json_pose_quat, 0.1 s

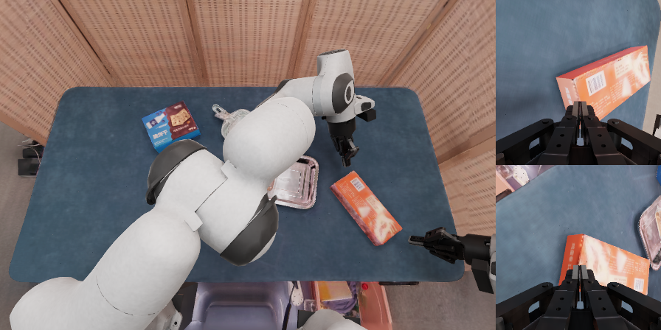R 278 -465 94, 15 64 -75, 47 62 63, 1. L 498 -274 89, -53 -37 -76, -71 -29 64, 1. Camera 161 2 839, 35 3 -93, 12 -99 1
{"right": {"position": [0.278, -0.465, 0.094], "rotation": [0.016, -0.257, -0.899, -0.354], "gripper": 0.001}, "left": {"position": [0.498, -0.274, 0.089], "rotation": [0.319, 0.792, -0.504, -0.131], "gripper": 0.001}}

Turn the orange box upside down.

{"right": {"position": [0.279, -0.465, 0.083], "rotation": [0.015, -0.257, -0.899, -0.354], "gripper": 0.000}, "left": {"position": [0.498, -0.274, 0.078], "rotation": [0.317, 0.793, -0.504, -0.132], "gripper": 0.000}}
